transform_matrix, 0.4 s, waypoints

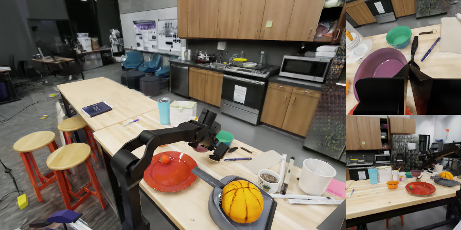R 470 29 135, 76 14 -63, -2 -97 -24, 0. Camera -121 -329 613, 63 64 -44, 70 -71 -4
matrix: 0.649 -0.016 0.760 0.470 -0.191 -0.971 0.143 0.029 0.736 -0.239 -0.633 0.135; gripper: 0.000

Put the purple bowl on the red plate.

matrix: 0.674 0.112 0.730 0.307 -0.105 -0.964 0.245 0.060 0.731 -0.242 -0.638 0.121
